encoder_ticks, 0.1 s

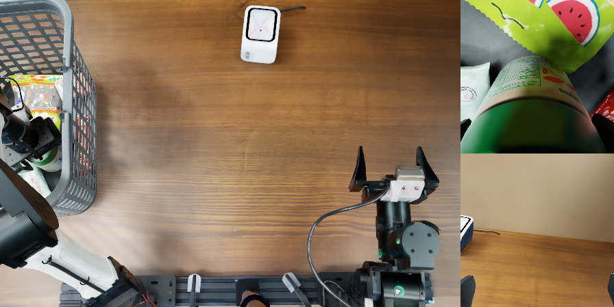R joints -4 0 0 0 0 -9, 244 -272 200, 100 -8 1, -8 -98 17, 101. L joints 33 111 82 -63 -1 -2, 294 441 75, -2 -2 -100, 55 -84 0, 81. Camera 30 29 904, 30 0 -95, -2 -100 -1
1997,2052,2053,2051,2046,1943,101,2425,3305,2979,1327,2040,2023,81

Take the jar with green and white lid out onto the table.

1997,2052,2053,2051,2046,1943,101,2425,3299,2981,1326,2039,2023,71
